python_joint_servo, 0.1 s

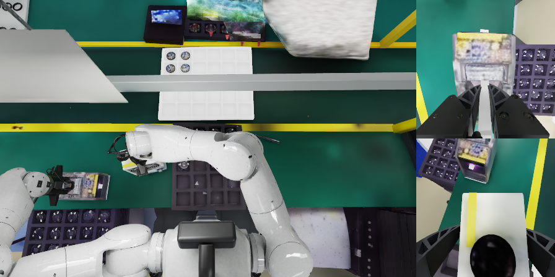R joints -160 111 151 -71 92 37 29, 285 278 169, -10 35 -93, 96 27 0, 88. L joints 79 36 -31 -102 -18 -19 -41, 178 566 133, 0 0 -100, -100 1 0, 14. Camera 154 -1 1113, 23 0 -97, 0 -100 0
right.servo_j([-2.796, 1.939, 2.627, -1.248, 1.614, 0.650, 0.512])
right.gripper.move(0.088)
left.servo_j([1.382, 0.626, -0.534, -1.786, -0.314, -0.340, -0.722])
left.gripper.move(0.014)

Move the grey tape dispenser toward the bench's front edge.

right.servo_j([-2.803, 1.929, 2.619, -1.250, 1.613, 0.644, 0.505])
right.gripper.move(0.047)
left.servo_j([1.385, 0.623, -0.527, -1.780, -0.309, -0.338, -0.718])
left.gripper.move(0.000)
